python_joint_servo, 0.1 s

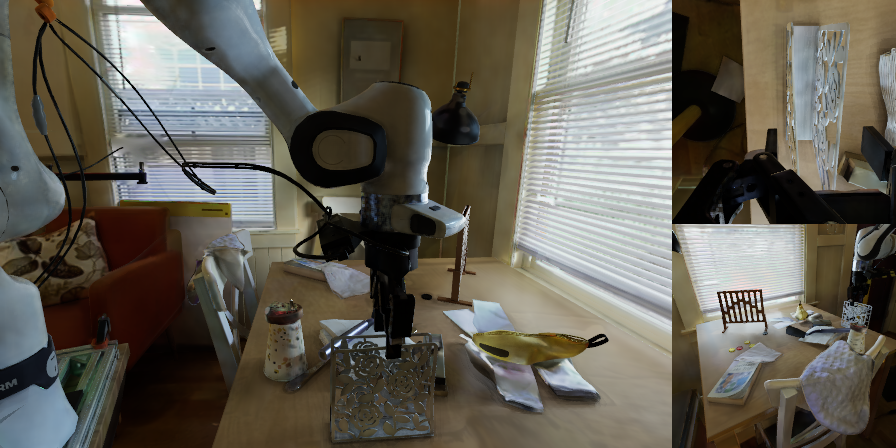R joints -19 7 2 -132 0 139 1, 495 -155 156, -1 0 -100, 30 95 0, 64. Camera 250 -526 424, 39 89 -21, 92 -40 1
arm.servo_j([-0.331, 0.116, 0.027, -2.310, -0.004, 2.422, 0.022])
arm.gripper.move(0.064)

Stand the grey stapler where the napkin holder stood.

arm.servo_j([-0.317, 0.059, 0.038, -2.247, -0.006, 2.312, 0.259])
